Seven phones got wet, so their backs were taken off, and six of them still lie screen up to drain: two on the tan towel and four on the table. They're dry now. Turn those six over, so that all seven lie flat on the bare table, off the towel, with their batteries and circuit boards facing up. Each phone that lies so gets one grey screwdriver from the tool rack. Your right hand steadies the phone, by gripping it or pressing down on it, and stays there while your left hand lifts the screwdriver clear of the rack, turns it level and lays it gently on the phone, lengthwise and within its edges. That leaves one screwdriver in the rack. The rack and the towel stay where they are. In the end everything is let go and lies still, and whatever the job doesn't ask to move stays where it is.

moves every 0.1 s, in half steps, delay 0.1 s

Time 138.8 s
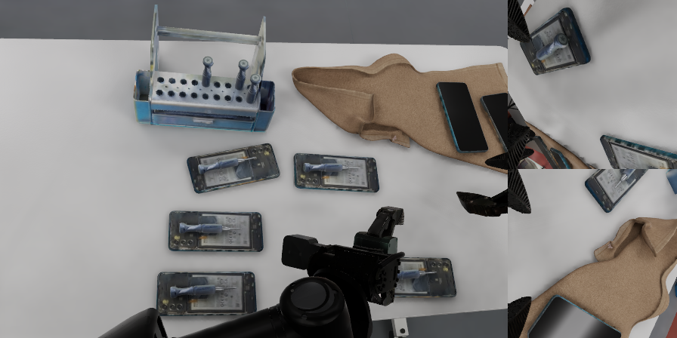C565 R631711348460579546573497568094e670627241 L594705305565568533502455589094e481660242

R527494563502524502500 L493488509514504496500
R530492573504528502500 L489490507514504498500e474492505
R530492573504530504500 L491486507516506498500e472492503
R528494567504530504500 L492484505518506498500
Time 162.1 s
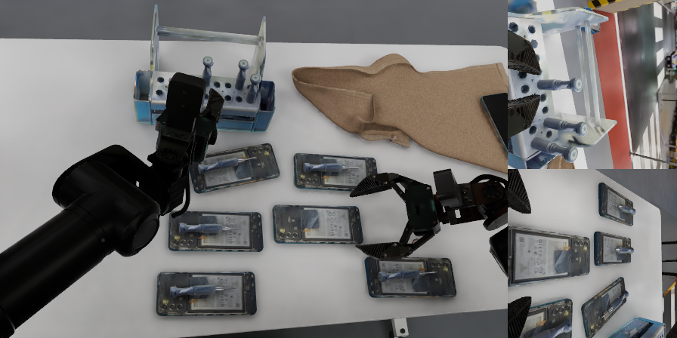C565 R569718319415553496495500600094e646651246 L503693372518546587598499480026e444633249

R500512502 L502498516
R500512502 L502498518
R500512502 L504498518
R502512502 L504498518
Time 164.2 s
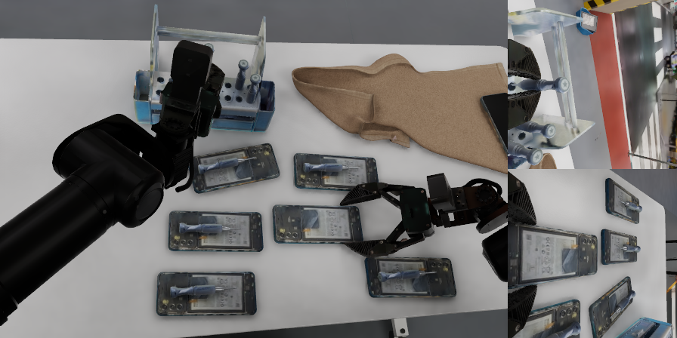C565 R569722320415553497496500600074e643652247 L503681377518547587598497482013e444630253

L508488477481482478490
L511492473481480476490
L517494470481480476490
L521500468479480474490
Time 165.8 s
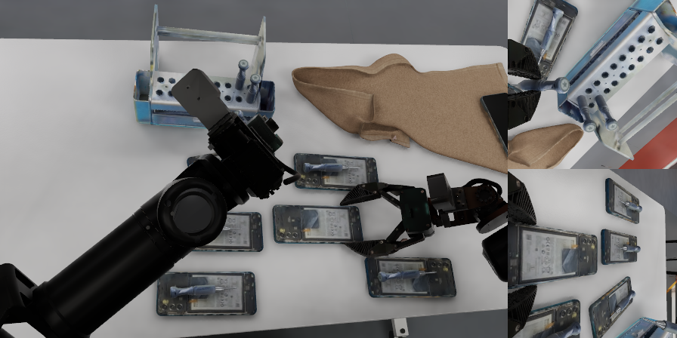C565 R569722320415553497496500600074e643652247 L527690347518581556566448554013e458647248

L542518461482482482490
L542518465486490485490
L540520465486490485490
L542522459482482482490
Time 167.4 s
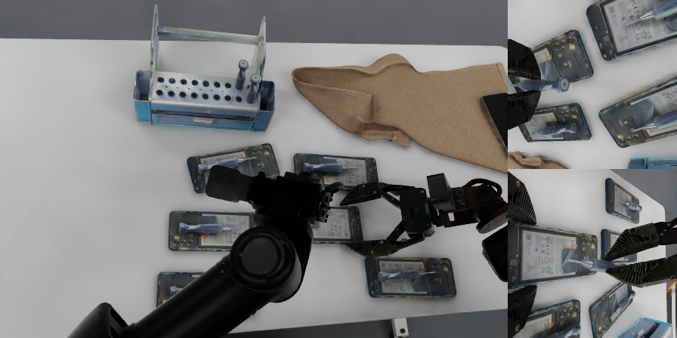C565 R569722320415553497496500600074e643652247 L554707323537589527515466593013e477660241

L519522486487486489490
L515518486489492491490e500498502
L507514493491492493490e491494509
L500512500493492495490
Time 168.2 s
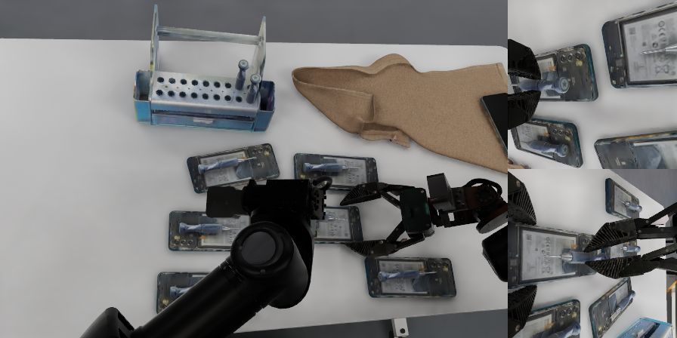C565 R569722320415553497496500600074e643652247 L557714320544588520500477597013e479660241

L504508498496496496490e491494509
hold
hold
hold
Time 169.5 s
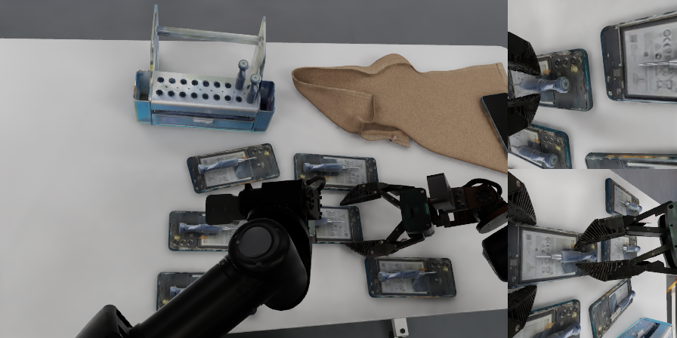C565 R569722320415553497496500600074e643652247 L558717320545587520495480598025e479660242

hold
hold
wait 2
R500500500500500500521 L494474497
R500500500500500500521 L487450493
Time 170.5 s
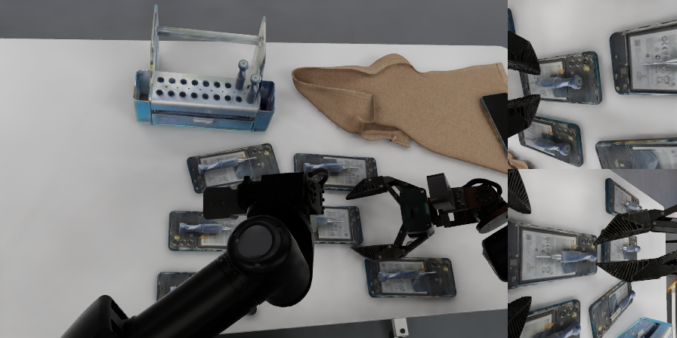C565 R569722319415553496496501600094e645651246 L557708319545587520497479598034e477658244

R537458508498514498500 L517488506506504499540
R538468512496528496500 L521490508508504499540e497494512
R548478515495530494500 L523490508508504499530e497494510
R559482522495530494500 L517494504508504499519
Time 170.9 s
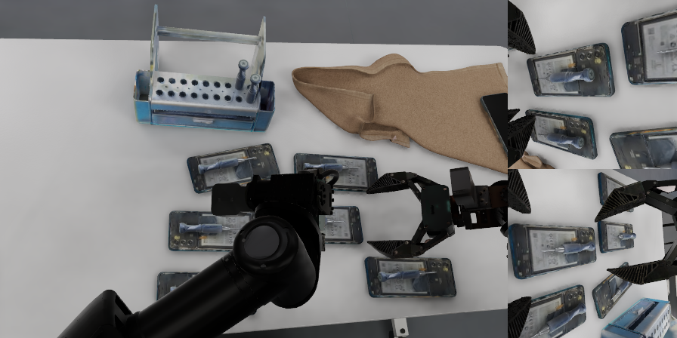C565 R578715322417555508512504599094e653648240 L561706320546586522500475597085e477658245

R553486522498524496500 L515496504508502497508
R551490523498520498500 L514496502506502497500
R557492528496520496500 L514496500506502499500
R566494533495522494500 L514496502506504499500
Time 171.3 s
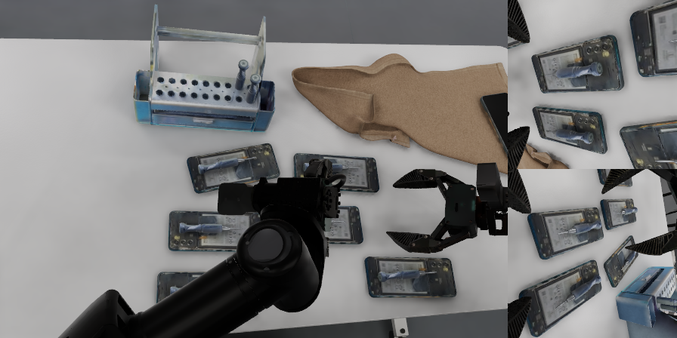C565 R589713328421558520528506596094e658645236 L563705321548584526501470595094e477658245

R543494523500516498500 L510498499
R543496521500514498500 L508498501504502500500
R555498526498516498500 L512496503506502499500
R570494536498520496500 L514494502508502497500
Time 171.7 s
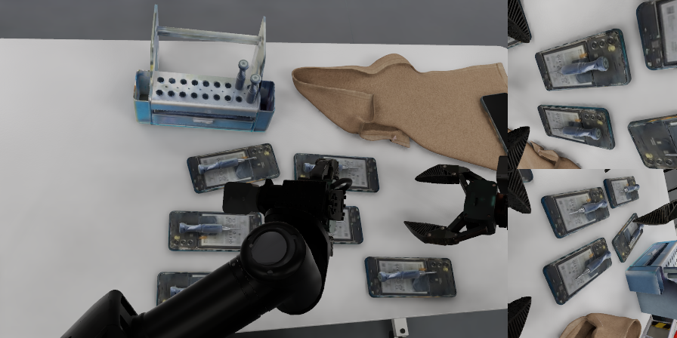C565 R599712333425560528539506592094e660643235 L566704322549583528503467594094e477658245

R549498525498514496500 L510496501506502497500e492496505
R545498523498512498500 L508496499506502499500e491494507
R558498530498516498500 L508492503508502501500
R571496538498520496500 L512492503508502499500
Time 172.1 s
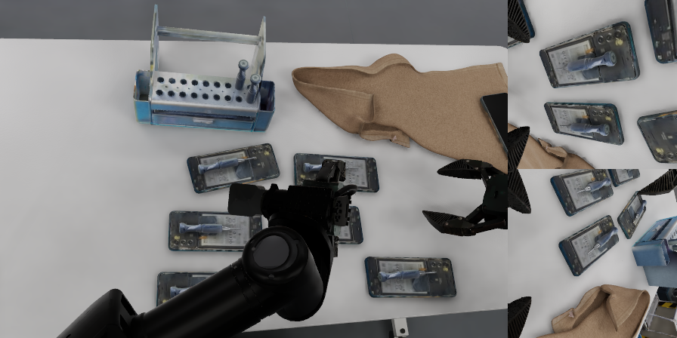C565 R610712338429562535549508587094e662642235 L568703322550581531504462592094e477657245

R547494527500512496500 L506496503
R545494525500512498500 L508494501506502499500
R558494532498516498500 L510490501510504497500
R571494538498518496500 L512490501510504497500
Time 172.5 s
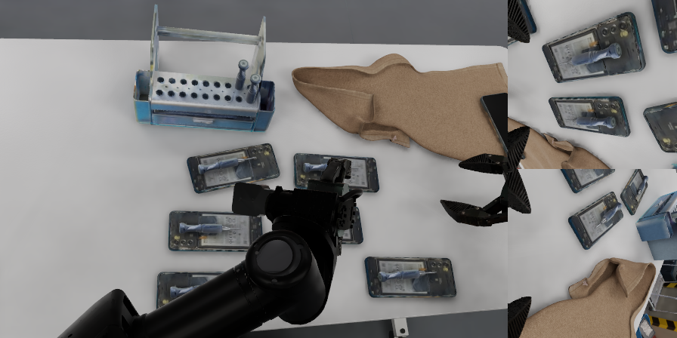C565 R621712343435564540558508581094e662641236 L570701323552578535505457590094e477658245

R547492529500512498500e495502509 L506498499
R545494527500512498500e495502509 L508494499506502499500
R554496532500516498500 L510490501510504499500
R566494537500518496500 L510488501512504499500
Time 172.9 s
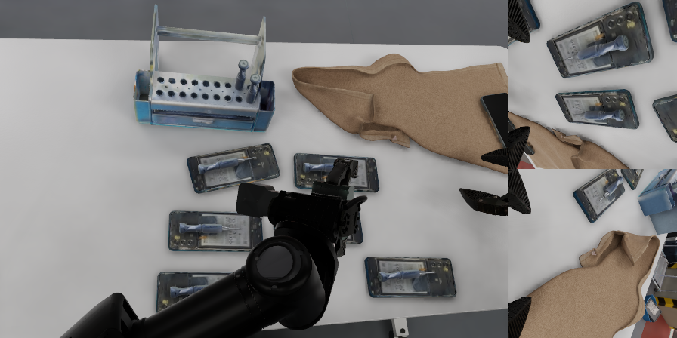C565 R632711349440566546566507575094e662640239 L572699323553576538506452587094e476658244

R547494527500512496500 L504494500506502499500
R547496527500512496500 L506494497508502497500
R558496532498516496500 L508490499512504497500
R568496535498520496500 L508490497512504499500e486496498
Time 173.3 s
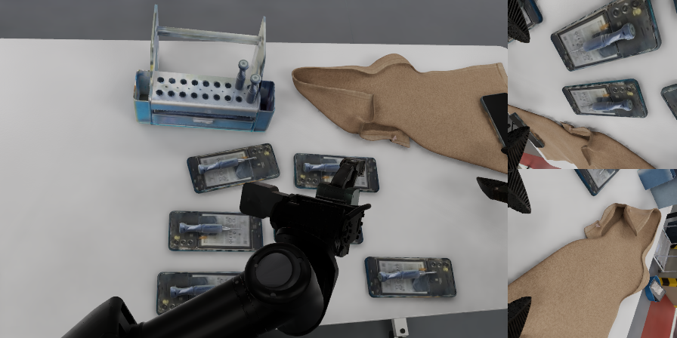C565 R644711355447568551573507568094e662639242 L574697323555572542507446584094e475658243

R543494525500514498500 L506492499508502499500e490496503
R543498525500514498500 L506490501510504499500
R556498532500518496500 L506486501514504498500
R566496537497522494500 L506486501516504498500
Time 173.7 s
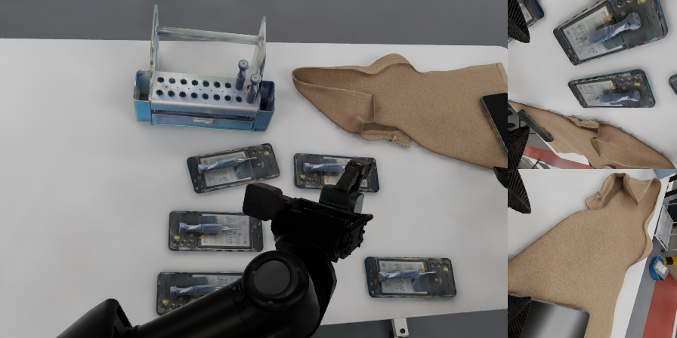C565 R655710360455569556581505559094e661638246 L575694324557568547509439578094e473658242

R543496525500516498500 L506492497512504497500
R533498525500516498500 L502494498512504497500
R535504522498518496500 L500492498514504498500
R533498525500516496500 L502494498512504499500
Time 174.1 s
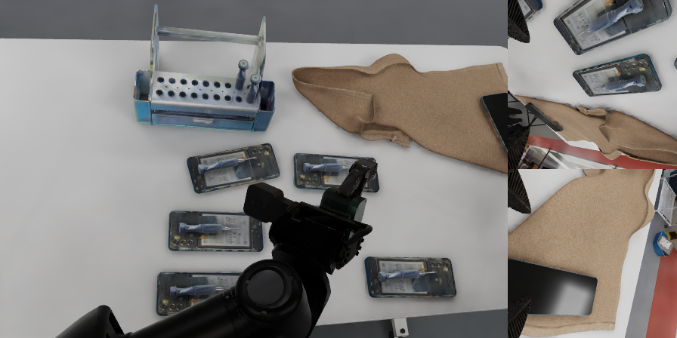C565 R664710365464571560588504548094e660637249 L576692324560562552510431572094e470658240

R526500519500512498500 L504496498510504499500
R520500516500510498500 L500496498508502499500
R513500511500508498500
R509502509500510498500 L500500498508502499500
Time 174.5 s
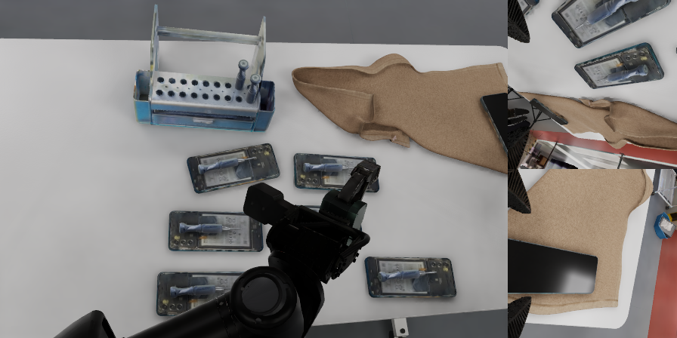C565 R668711368470572563591502541094e659637252 L576691324561558554510427568094e469658239

R509506511500512498500 L502498500512502499500
R504504514500512498500 L500502498512504499500
R503504512500512498500 L500500498512504497500
R506500513502512498500 L496504500510502499500
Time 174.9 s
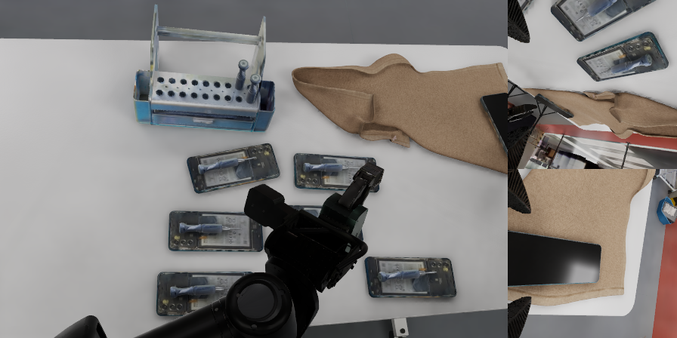C565 R671713370478573564595500532094e657637252 L577689324564552557510421560094e467658238

R503500512502510500500 L498506498506502499500
R497500506 L498504498
R496500502 L496506500
R496498502 L498504500
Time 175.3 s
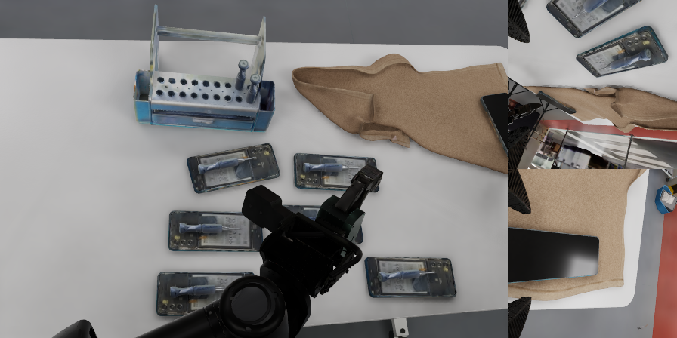C565 R672713371481573565596500528094e656638253 L577689324564550558511419557094e466657237

R496498502 L498504500
R496498502
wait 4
R500514504
R499526508498502500500
R499532506
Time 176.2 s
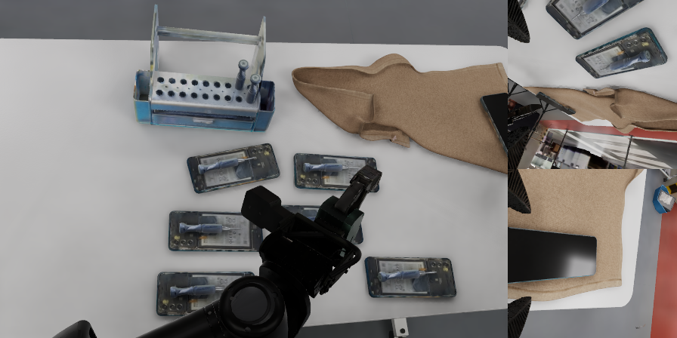C565 R671715372481573566596500527094e655638254 L577690324564550558511419558094e466657237

R499522506498502500500
R500514502
R500512502
R502514502
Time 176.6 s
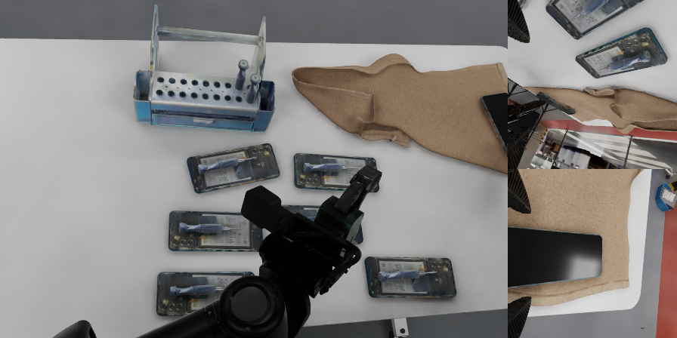C565 R671718373481573565596501526094e653638257 L577690324564550558511419558094e466657237

R502518500
R500516498
R500514498
R500510500500500498461
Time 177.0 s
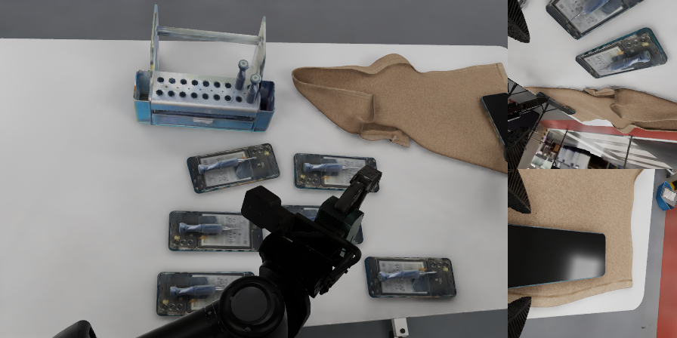C565 R671721373482573565597501526094e652639259 L577690324564550558511419558094e466657237

R500504500500500498461
R502502500500500500465
R502502498500500500479
R502502498498500500482
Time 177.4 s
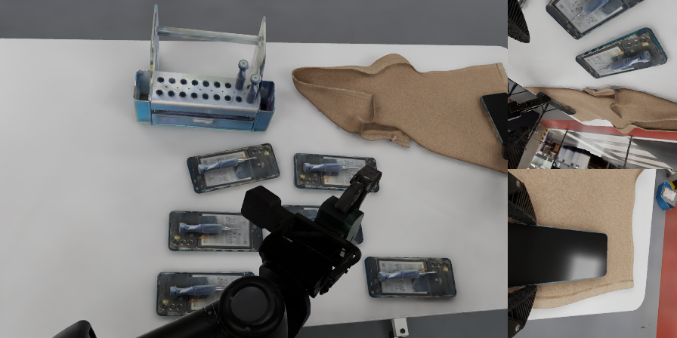C565 R671721373482573566597501526074e651639259 L577690324564550558511419558094e466657237

R502502498498500498482
R502502500500500498482
hold
hold
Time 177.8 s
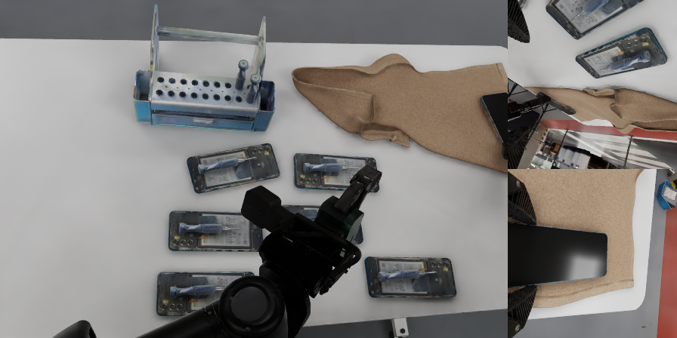C565 R671721373482573565597500526074e651639259 L577690324564550558511419558094e466657237

hold
hold
R500476498
R500450498
R496444500506498513490 L500498500512504499500
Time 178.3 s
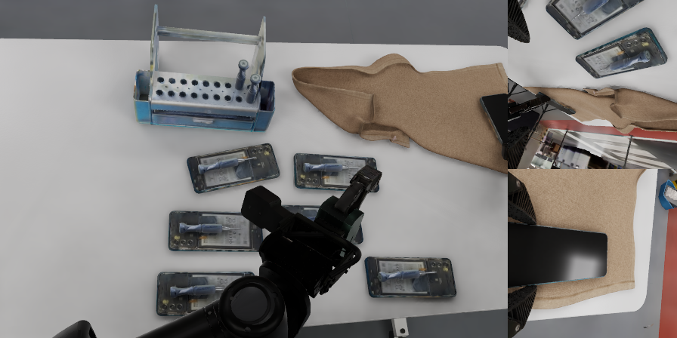C565 R670719372482575564597501526074e653639257 L577690324564550558511419558094e465657236

R490450503513496527490 L500496500524506497500
R480464484512496533490 L498500498528508499500
R471468473510496535490 L504498496530510499500
R456466469512494533490 L502496498530510499500
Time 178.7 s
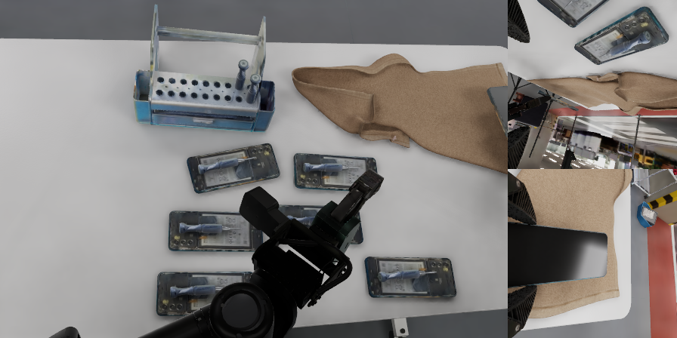C565 R665711369464564568593520530074e656639251 L577688324569535563511409539094e462656235

R448466468511496531490 L502496496526510499500
R458476470509496523490 L500498498518506500500
R459476472508496521490 L502494500518506498500
R446474468509496523490 L504490500520508498500
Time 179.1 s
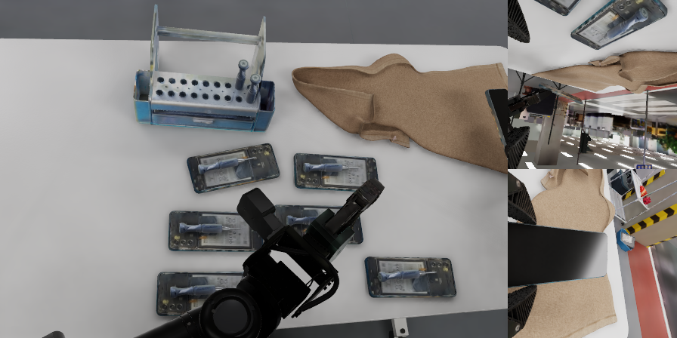C565 R656706363452552571587535534074e657643243 L578686323573524564511403524094e460656234

R439474462507496523490 L500492502520506500500
R463482478506498513490 L500494502512504501500e504504496
R466480480506498513490 L502494500512504499500
R451474471506496519490 L502490504516504498500
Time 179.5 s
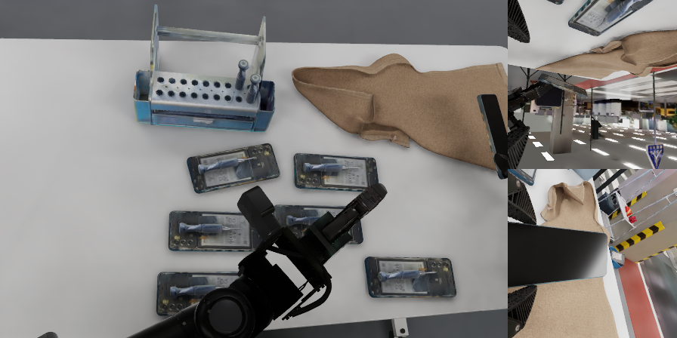C565 R647703357445543571582544537074e657647234 L578685323576516563511401512094e460655234

R439476460507496523490 L504492502516506498500
R461484476506498513490 L504494502510504499500
R461482476506498513490 L502494502512504501500
R451474471508498517490 L504488502516506498500
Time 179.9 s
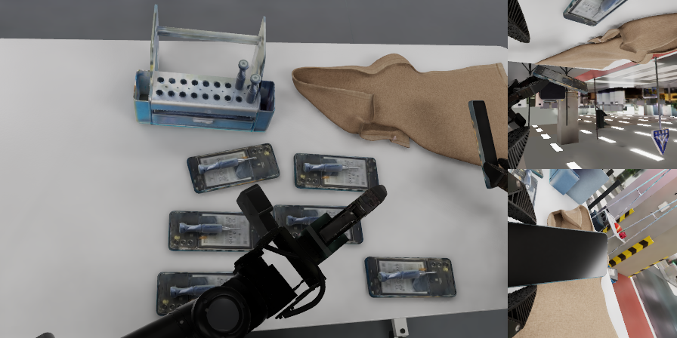C565 R637700351438534571575552540074e655650227 L579684323578509562510401502094e460655234

R439476462506496521490 L504490502516506498500
R461484474504498514490 L502494502510504499500
R463480478506498513490 L504494500510504499500
R451474471506498517490 L504490502516504498500
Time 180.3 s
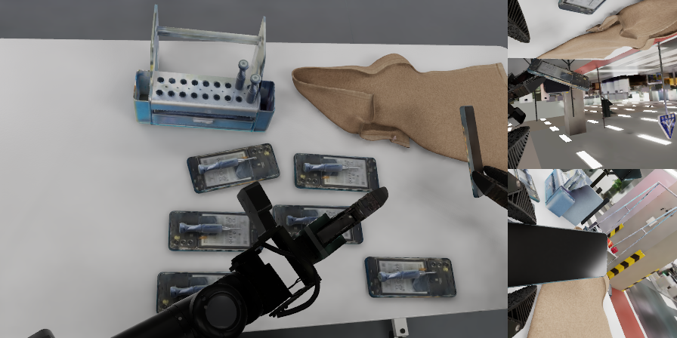C565 R628697344434525571568559543074e652653220 L579682323580503560508401493094e460655235

R437476461506496521490 L506490501518506498500
R461482474504498514490 L504494502510504501500
R463480476504498514490 L502494504510504501500
R453472471506498517490 L504490502514506498500
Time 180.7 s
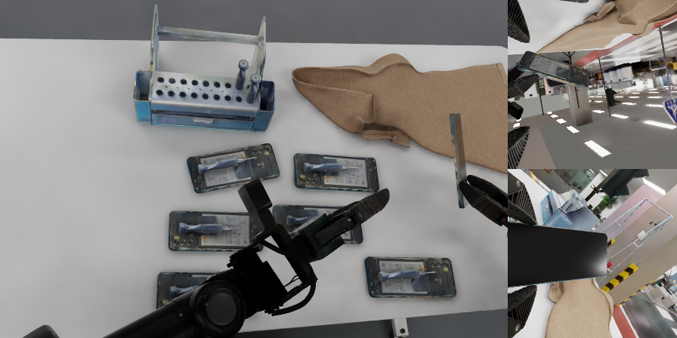C565 R618694338430516570560565546074e648655214 L579681323582496557507402484094e461655237

R439476462506496521490 L504490504516506498500
R461484476504498516490 L504494502510504499500
R461480476504498516490 L504494502512504499500
R450474469506496519490 L506492501516506498500
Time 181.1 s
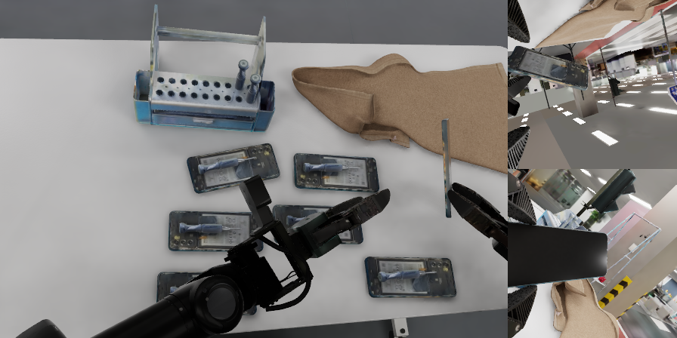C565 R608691332428505569552571548074e643657208 L580679323584490554505403475094e462655238

R439474460507496523490 L506492503516506498500
R459482476504498516490 L502494502510504499500
R459480476504498518490 L504496502512506499500
R455472471507496523490 L506494501518508498500
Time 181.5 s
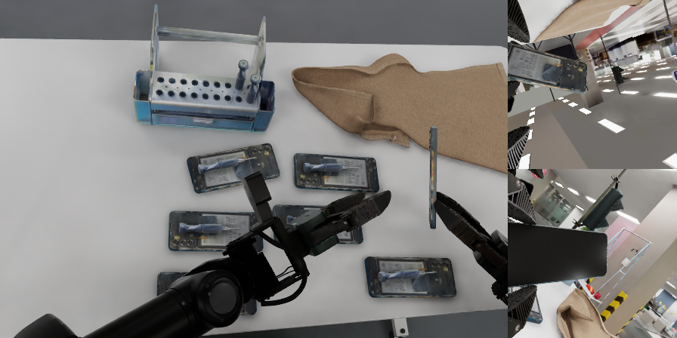C565 R599688326427494568541575551074e638659204 L580678323586484549502406466094e464655240

R448478466505496524490 L505494506518506498500
R466486480504498516490 L502496504512504499500
R474482485504498516490 L504496502510504499500
R476482487504498518490e500500498 L504496502512504499500
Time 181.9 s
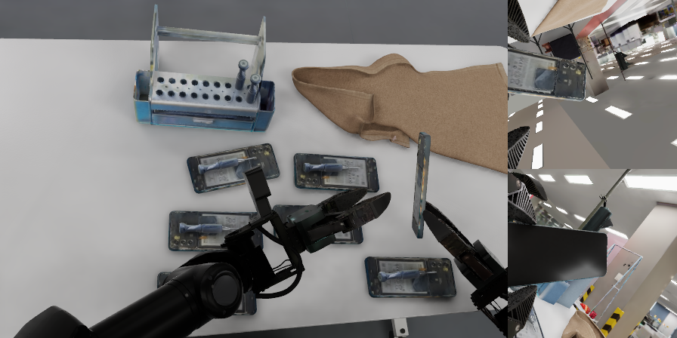C565 R591685321426483565530579554074e634660201 L581677324587478544499410457094e466655243

R476486487504498518490e504498498 L506496501512504499500
R478494484502496514490 L504496502510504501500
R485492490501498510490 L502496502508504499500
R489490493503500508490 L502496504508502499500e510504501
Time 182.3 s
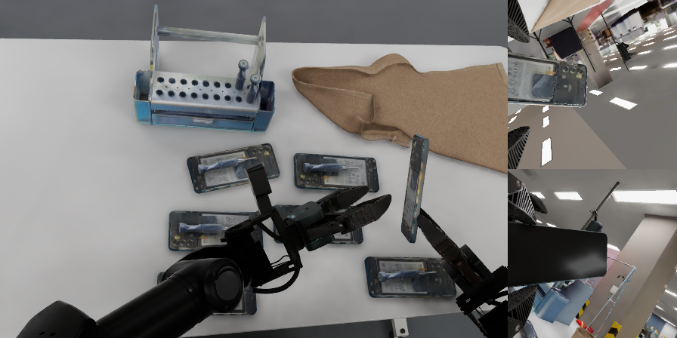C565 R587683318428475564521580556074e633661201 L581677324588474540497413451094e468655244

R489490493504498516490 L506498501510504499500
R489490493504498522490e504502514 L504496502514506496500
R490490497502498522490e506502517 L504498502514506498500
R489494495502496516490 L504498504512504499500
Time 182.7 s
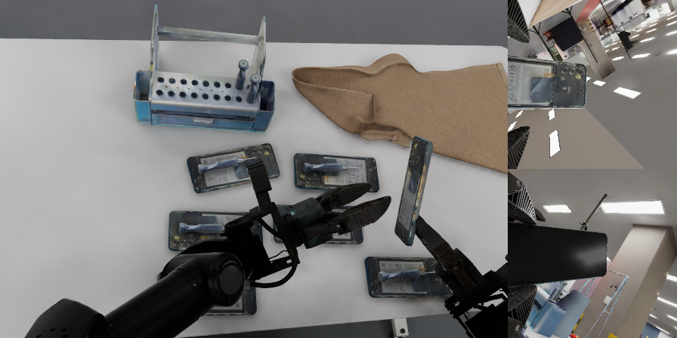C565 R585682316431464563510581557074e632661202 L582677323589469534493417444094e471655246

R496494500503498510490 L504498504506502499500
R500494502
R500494504
R500494504
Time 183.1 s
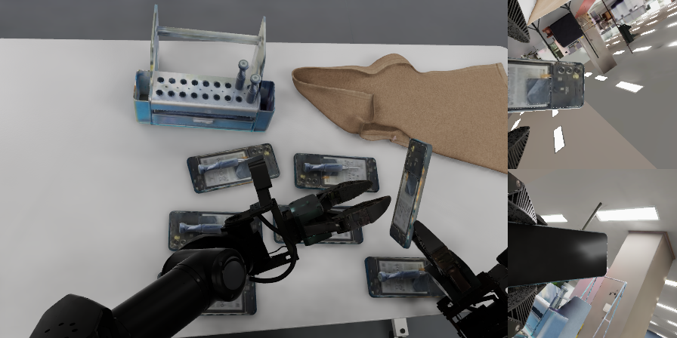C565 R584682316431462562507581558074e632662203 L582677324589468533492419442094e473655247

R500492504
R502492502
R502494502
R500496502
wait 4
L512496503
L523492506502498502500
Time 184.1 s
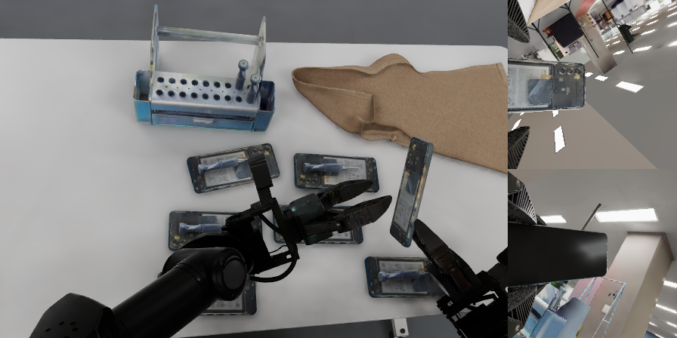C565 R584682316432461562507581558074e631662204 L583676324589468533493419442094e474655247

L525490505
L519492504
L512494503
L510498501
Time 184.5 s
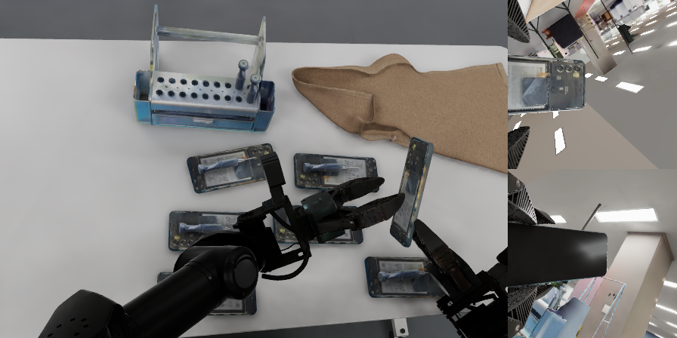C565 R584682316432461562506581558074e631662204 L587675325589469533493419441094e476655248

L512500501
L514500500
L514500500
L508500501500498502500
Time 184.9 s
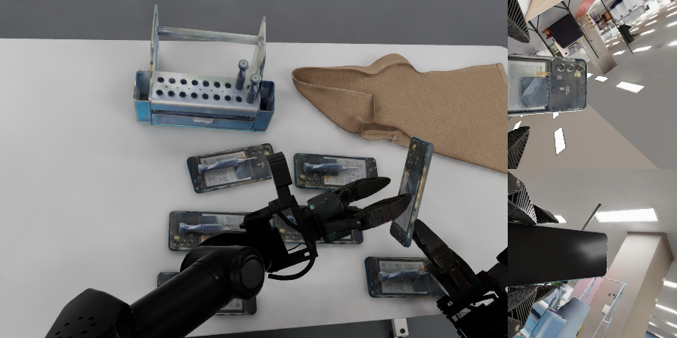C565 R584682316432461562506581558074e631662204 L590675325589469533493419441094e477656249

L504500500500498502461
L500498498500500500461
L500500498500500500465
L498500498500500500479
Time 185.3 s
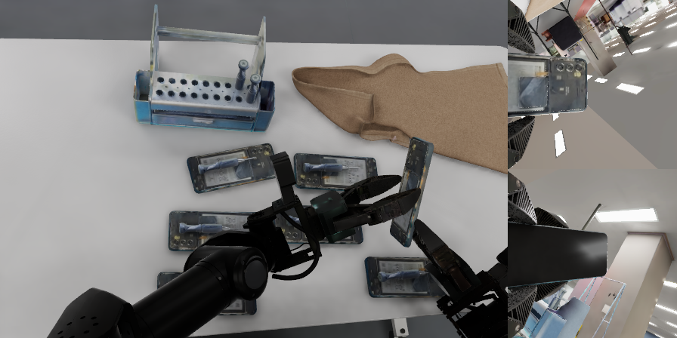C565 R584682316432461562506581558074e631662204 L591674325589469534495420441074e478656249

L498500498500500500482
L500500500500500500482
L500502500500500500482
hold
R502500500500500498521
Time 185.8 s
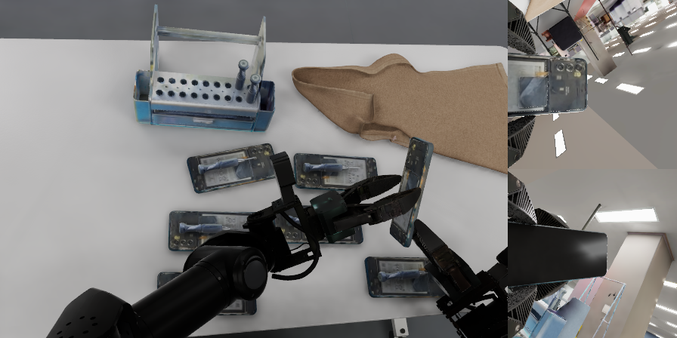C565 R584682316432461562506581558074e631662204 L591674325589469534495420441074e478656249

R502500500500500498521
R502500500500500500518
R504504498498500500510
R516504496e526490501 L486498502
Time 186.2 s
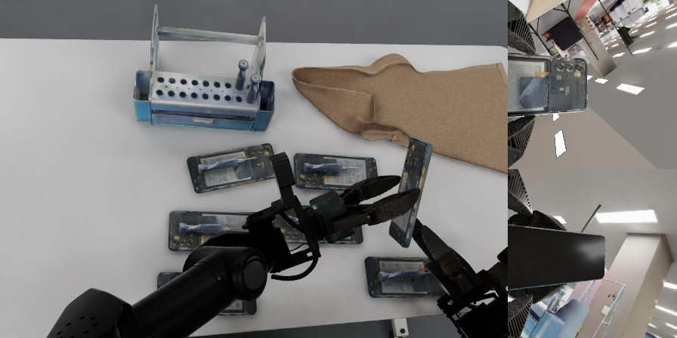C565 R584681316432460562506581559094e633661204 L590675325589470534495420441074e477655249

R528504497e534488500 L470498503
R519508494503498490500 L470500503505504511490
R509506493506496483500 L478498502511510523490
R505506493508494481500 L482496502517514528490
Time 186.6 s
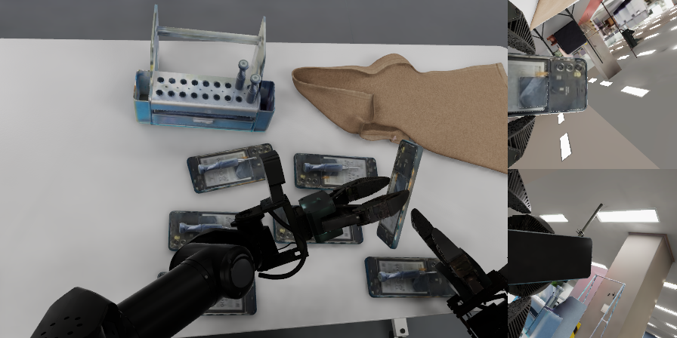C565 R588682316429463560510579560095e637660204 L586677324593477530500421439074e472653250

R503504494510494479500 L482500500517514530490
R497504492512494479500 L483508496518514532490
R495504492512492479500 L483508494518514532490
R493508491510490479500 L483512490518516532490
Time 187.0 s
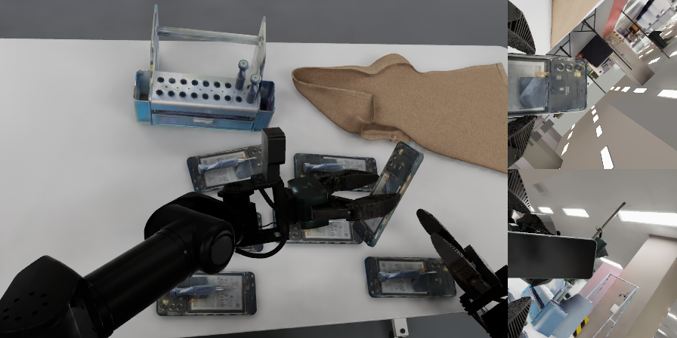C565 R589683314422470555519572567095e641658205 L582679323598496518510430429074e464645255

R491506489510490479500 L482514486518516532490
R487506487510490479500 L480518482518514532490
R485510488510490479500 L479520478518516532490
R484512486510490479500 L481526472518516532490
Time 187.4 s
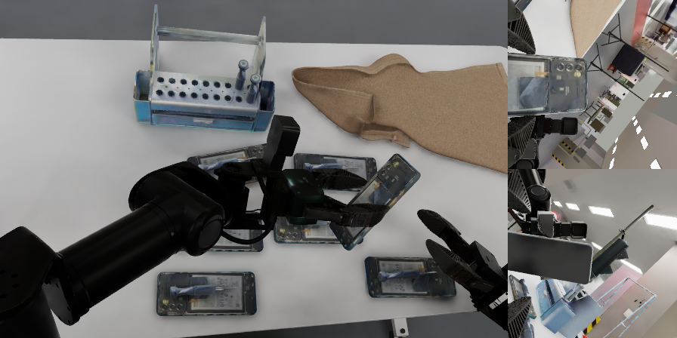C565 R587684312414479547525563573095e645656206 L578685319598519508517443420074e458638259

R484512486510490481500 L481526472520514532490e479474506
R484512486508488481500 L478530464518516532490
R482514484508486479500 L478530462517516530490
R484510486510486479500 L477532460519516530490
